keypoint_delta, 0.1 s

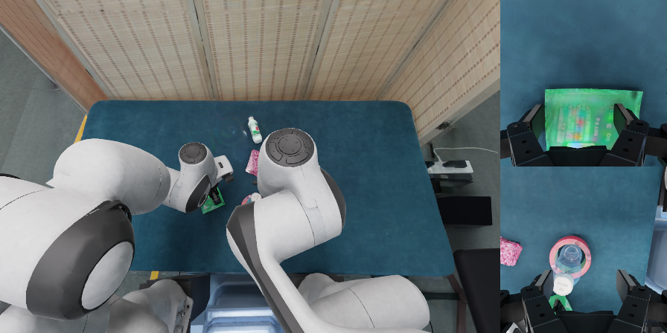R 48 640 156, 0 100 0, 3 0 -100, 62. L -158 883 256, -1 100 -2, 46 -1 -89, 66. Camera 903, -2 93 37, 100 2 0

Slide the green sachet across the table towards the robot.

R500500500499500505500500496 L473500473502501498499499507
